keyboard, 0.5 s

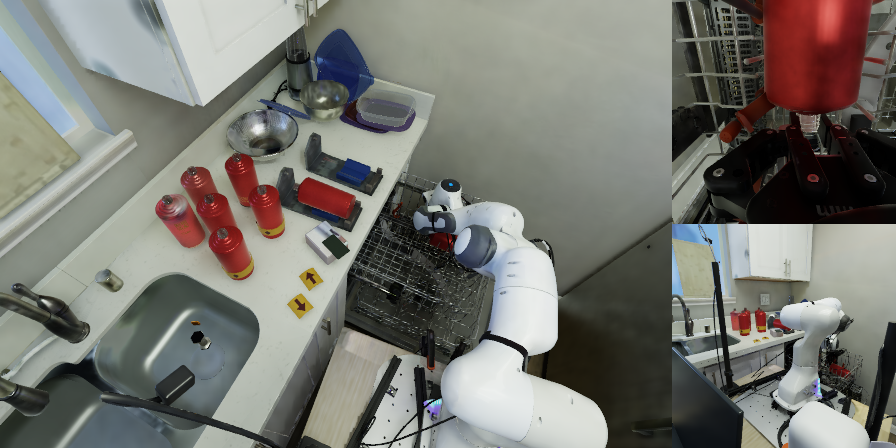R 396 1209 785, 0 100 9, -48 8 -88, 24. Camera 878, 0 83 56, 100 0 0

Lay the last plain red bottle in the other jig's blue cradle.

> a21 r10 w11 x24
